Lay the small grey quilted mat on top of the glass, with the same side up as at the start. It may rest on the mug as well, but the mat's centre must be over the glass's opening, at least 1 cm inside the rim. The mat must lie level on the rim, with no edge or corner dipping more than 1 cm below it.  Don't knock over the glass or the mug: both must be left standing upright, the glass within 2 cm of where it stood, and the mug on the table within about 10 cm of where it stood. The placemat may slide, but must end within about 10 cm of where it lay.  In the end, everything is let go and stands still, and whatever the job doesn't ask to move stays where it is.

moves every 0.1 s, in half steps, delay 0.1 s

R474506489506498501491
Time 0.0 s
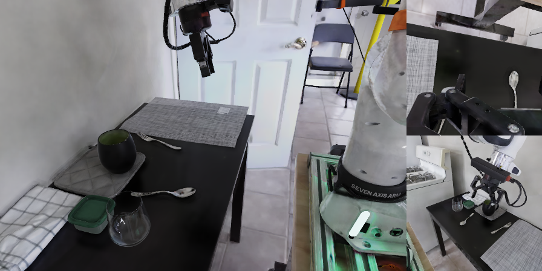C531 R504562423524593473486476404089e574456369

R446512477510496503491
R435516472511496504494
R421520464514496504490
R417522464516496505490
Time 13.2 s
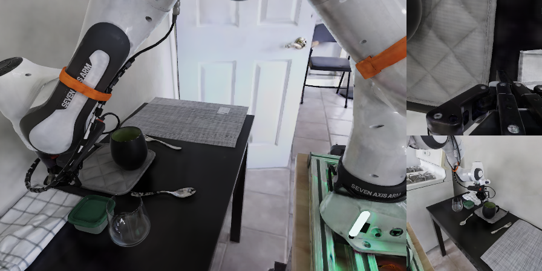C531 R414622387503598522474522406001e513494363

R507500488491504495498
R505498491493502496498
R503500495
hold
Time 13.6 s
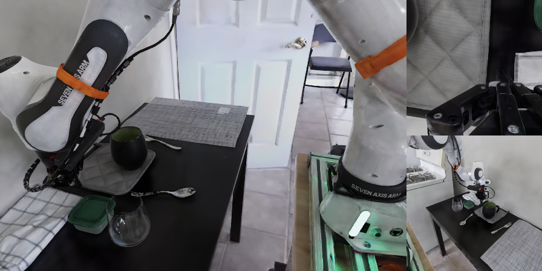C531 R415621386505598518471519406001e513495363

hold
hold
hold
hold
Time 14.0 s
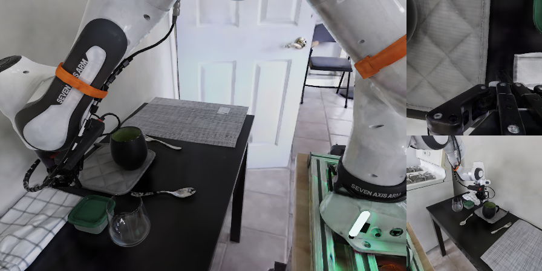C531 R415622386505598518472519406001e513495364

hold
R500514507
R502530513497500501498
R501538514
R497540512
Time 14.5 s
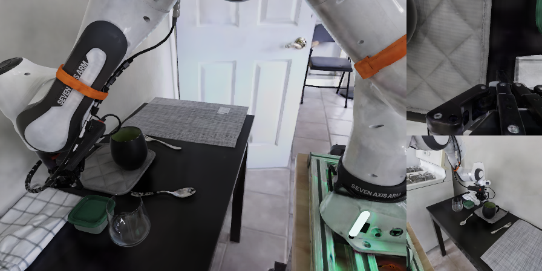C531 R416623387506598517473518406001e513495364

R497530512
R500518512
R511508521
R522506530
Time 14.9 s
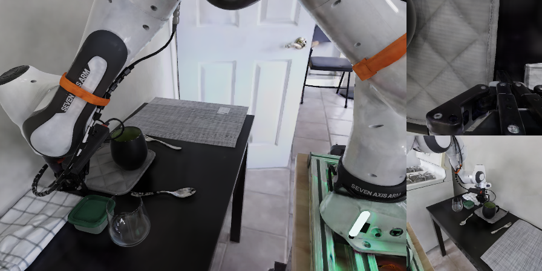C531 R417627388508598517473518406001e512497365

R537506539
R552506545
R561506546
R565506544
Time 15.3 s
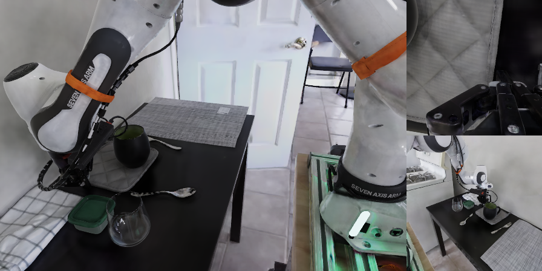C531 R419627393506599516472517405001e513496367

R563506538
R554504526
R550504521
R547504519
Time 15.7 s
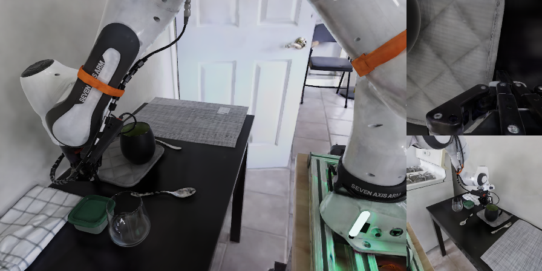C531 R423627397506599516472517405001e514494369

R546504521
R547504523
R547504523
R546504525
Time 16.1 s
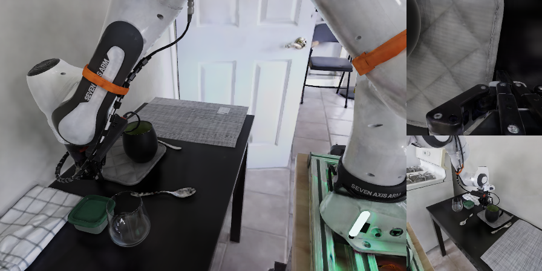C531 R425627399506599515472516405001e515492369

R541504520
R536504517
R532504512
R530504511
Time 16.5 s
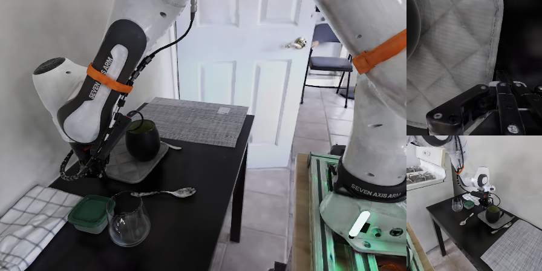C531 R427627400506599515472516405001e516491370

R529504510
R529504510
R529504510
R529504510
R526504507
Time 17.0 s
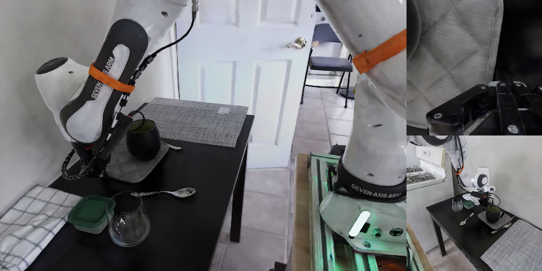C531 R428627401505599515472516405001e516491370

R523504505
R517504503
R512504500
R507504500
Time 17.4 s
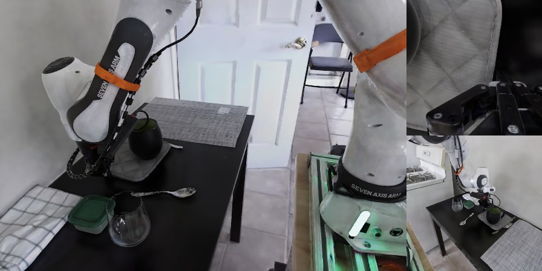C531 R430627401505599516472516405001e517489370

R503504499
R503504499
R501504498
R500504500
R502472504501500498514
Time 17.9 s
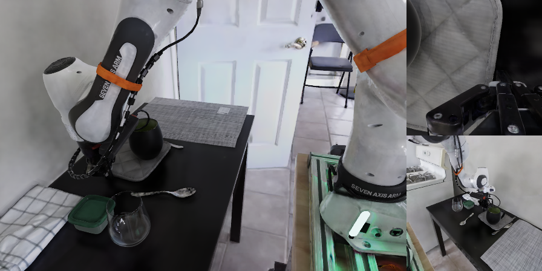C531 R431627402505599516473517405001e518489370

R506440509501500498506
R511398513501500498514
R512362514501500498505
R515336518501500498520
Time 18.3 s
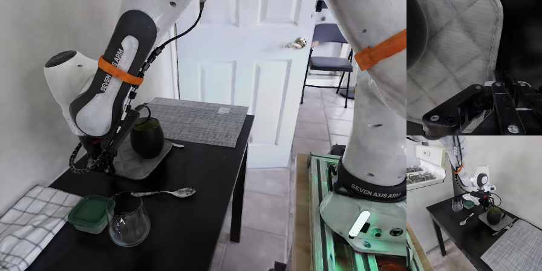C531 R432620404505598517473518405019e522484370

R521328520501500498511
R537342536501500498519
R550360553499500497510
R558402566499500497508
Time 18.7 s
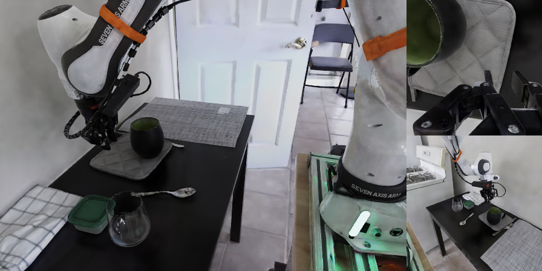C531 R435600409505598518473519406036e530476369

R562434572
R558460570
R555476568
R547484568502498501500
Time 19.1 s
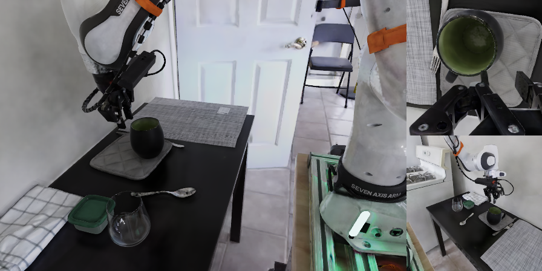C531 R445592421507598518472519406040e538470371

R538488565
R521486546
R514486539
R506484532
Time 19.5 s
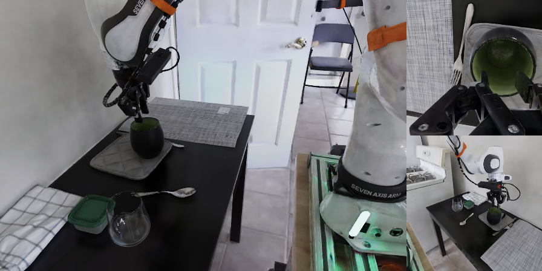C531 R454594431508598519472520406040e541469374

R504482533
R500480531
R498480527
R494480522
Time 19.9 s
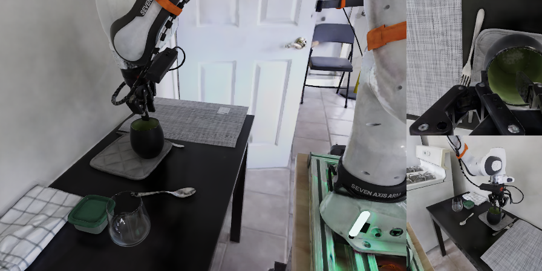C531 R458594435508598519473520406040e542468375

R492480521
R491480518
R490480520
R489478519
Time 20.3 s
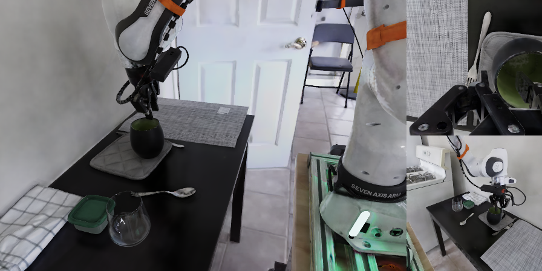C531 R460595438508598519473520406040e542468376

R485478514
R483478509
R481478505
R479476504
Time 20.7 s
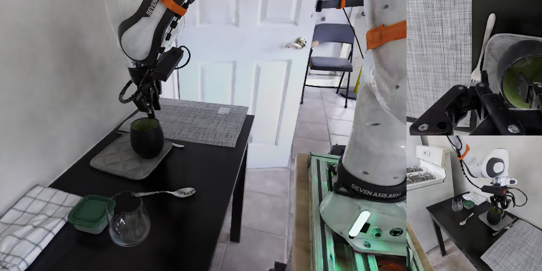C531 R461595440508598519473520406040e543468376

R479476504
R479476504
R482480503
R485486502
R487492502
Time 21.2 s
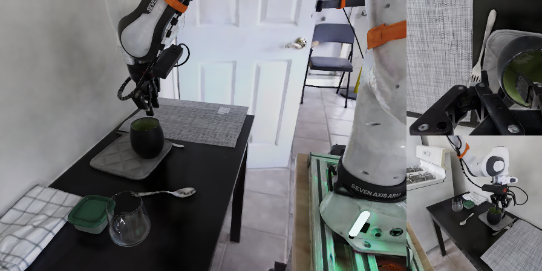C531 R460593440506598519473520406040e544467376

R490498501
R495502501
R496504502
R498504503
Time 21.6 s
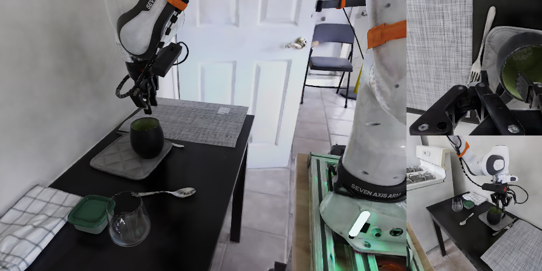C531 R458592440505598519473520406040e544467376

R497504501
R497506501
R497506501
R500506500
hold
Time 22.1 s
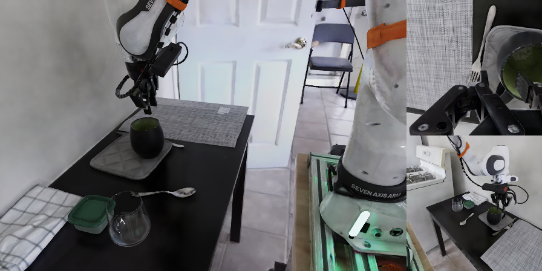C531 R458592440505598519473520406040e544467376

hold
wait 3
R502520497501502498500
R502542492501504498500
R503558495
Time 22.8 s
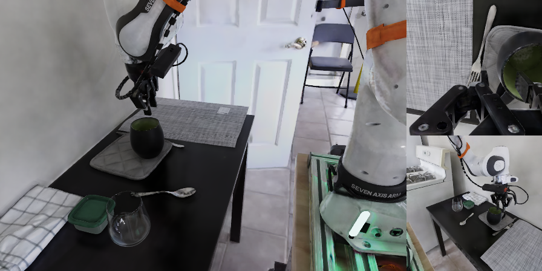C531 R458594440506598519473520406040e542468377

R501566498
R497556501
R495544504505502503500
R495526504504502505460
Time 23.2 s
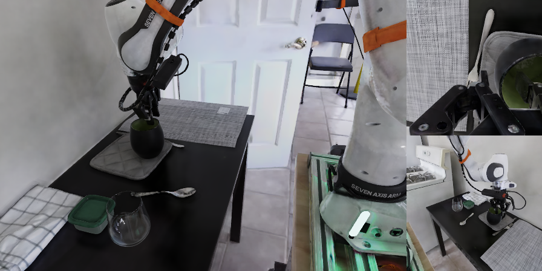C531 R459602440508598519473520406040e539471378

R495512504504502505460
R495502504504502505463
R495500504504504505474
R495500504504504505485
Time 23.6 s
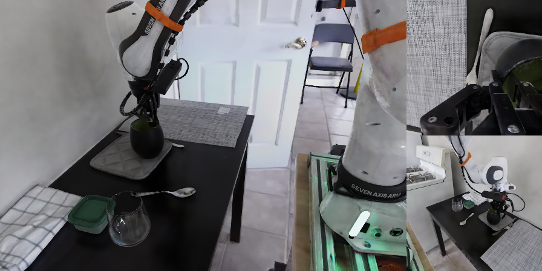C531 R459604440508598519473520406009e538472378

R498500503502502504491
R499500502503502502492
R499500502503500502492
hold
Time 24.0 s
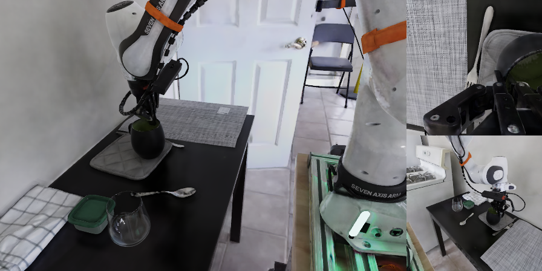C531 R459604440507598519472520406008e537472378

hold
hold
hold
R501486494
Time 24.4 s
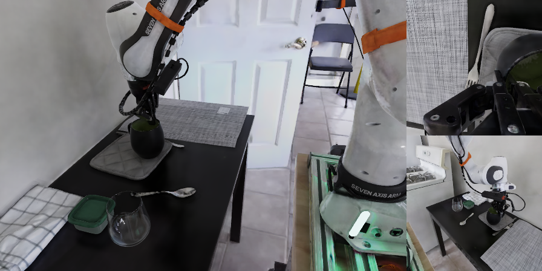C531 R458604440507598520472521406008e537472378

R499470490
R483466466
R467464443
R454464421
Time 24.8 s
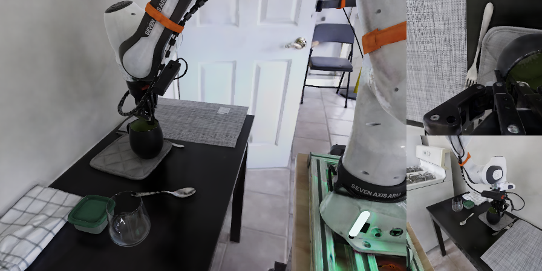C531 R456603438506598521472522407008e537472376

R448468412
R457468425
R458470430
R456470434
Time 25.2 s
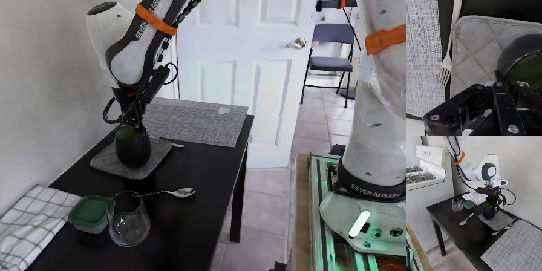C531 R450603426505598521472522406008e536472373

R460472443
R457478436497502493493
R454488425497502493493
R461496430497502493494
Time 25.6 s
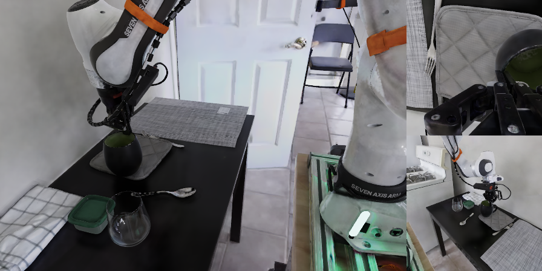C531 R443599418503598522472522407006e535472370

R461504430498502492494
R466510437496502491494
R468514445496500491494
R472514453496500491494
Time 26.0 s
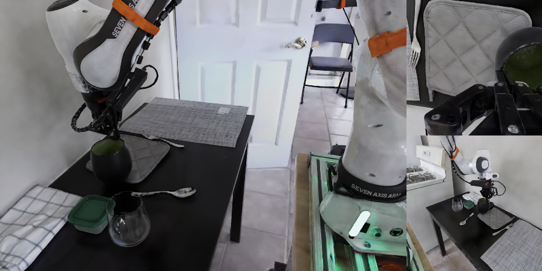C531 R437598408503598522471522407006e533473367

R476516458496500491494
R482522464496502491494
R488526469496502491494
R490532473496502491494
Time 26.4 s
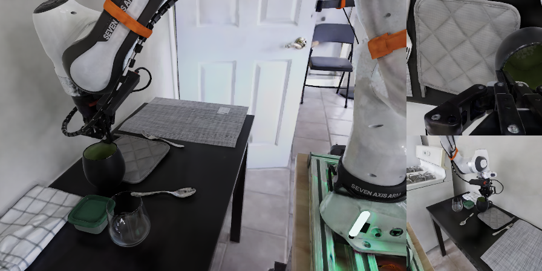C531 R434598405503597522471522407006e532474366

R492536474496500491494
R493542473495500492494
R492546472495500492494
R493546473495502492494
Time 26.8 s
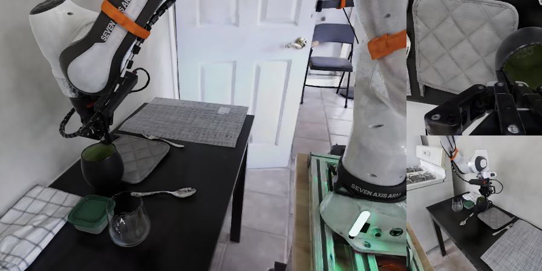C531 R433599404503597523471523407006e531474366

R493546473494502491494
R495546474494502491494
R497546475494500491494
R497544475494500491494
R497544475494500491494
R497544475494500491494
R497544475494500491494
R499528486494500491494
R505512496494500491494
R505512496494500491494
R505514496494500491494
R505514496494500491514
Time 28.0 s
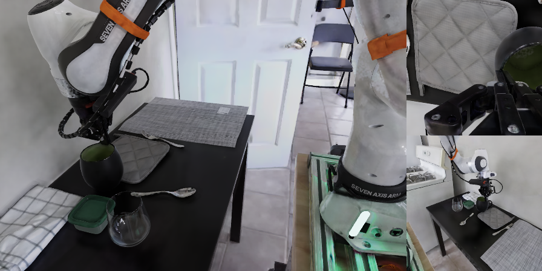C531 R433599404503597523471523407006e531474366

R505514496494500491512
R505514496494500491512
R502510497494500491500
R499502497494500494500
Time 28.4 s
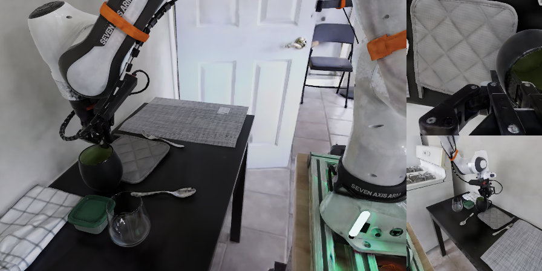C531 R434600404504597522471523407018e530475366

R498496499496500495500
R498494499
R498494499
R498496499
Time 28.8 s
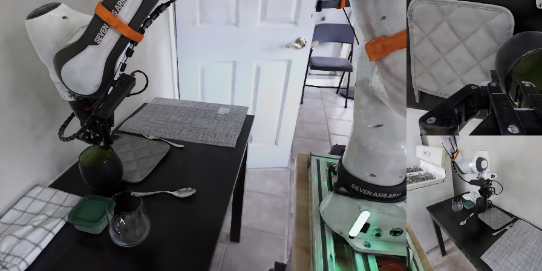C531 R434601404507598520472522407018e529476367

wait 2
R501506498
R503512499
R503516499
R502520501
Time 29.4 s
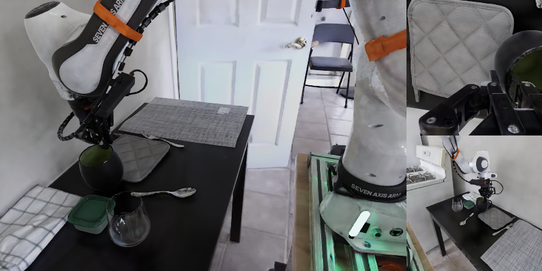C531 R434601404508598520472522407018e529476367

R502522501
R499520502
R497514501
R493510500
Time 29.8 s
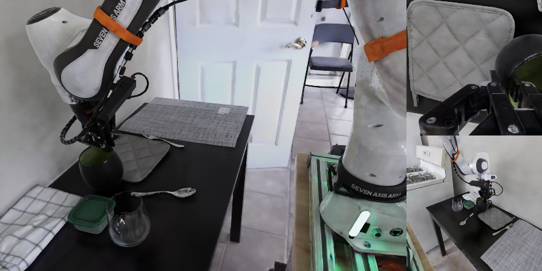C531 R435603404509598520472522407018e528477367

R493506500
R493504500
R493504500
R493504500
R493504500
R496504500
